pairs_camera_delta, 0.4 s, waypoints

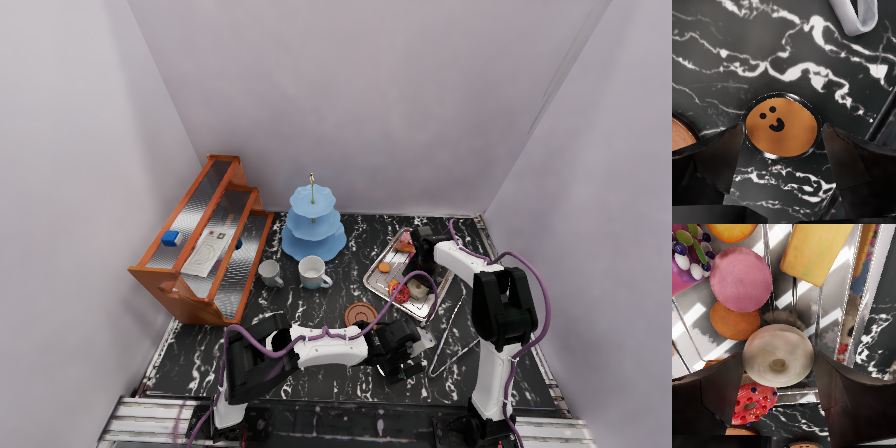R 288 212 927, 20 50 84, 78 44 -45, 66. L 159 384 763, 50 44 74, 33 70 -64, 84. Camera 847, 2 -68 -74

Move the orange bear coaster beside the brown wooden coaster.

R: position x=+2 y=+12 z=+2 rotation rx=-1.4 ry=+0.5 rz=-0.2 grip=-41 | L: position x=-3 y=+10 z=+10 rotation rx=-0.3 ry=-1.4 rz=+1.2 grip=+7
